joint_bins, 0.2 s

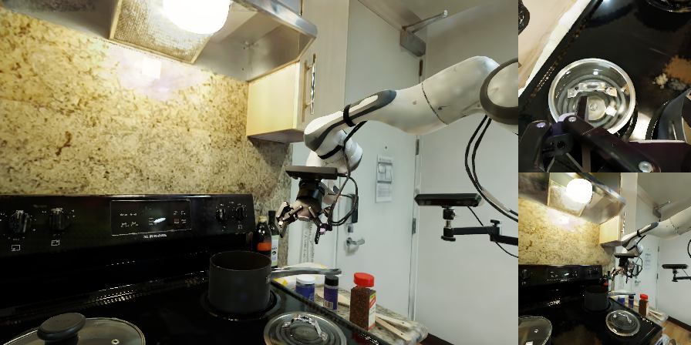R joints -38 17 10 -95 33 90 54, 562 -128 260, -1 67 -74, 100 4 2, 87. Camera 344 513 418, 47 -88 1, -88 -47 5

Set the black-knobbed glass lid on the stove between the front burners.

137 127 133 130 119 131 130 255
